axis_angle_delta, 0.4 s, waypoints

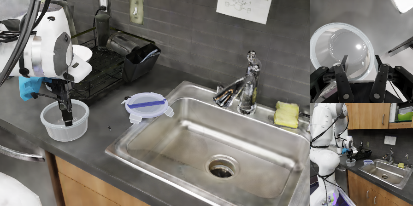R 422 294 209, 7 9 -99, -58 -81 -11, 55. Camera -92 -394 818, 67 48 -56, 59 -81 0

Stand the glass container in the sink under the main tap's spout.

position: -0.3 -0.1 -3.2; rotation: 0.52 0.75 -0.42 0.2; gripper: 5.6
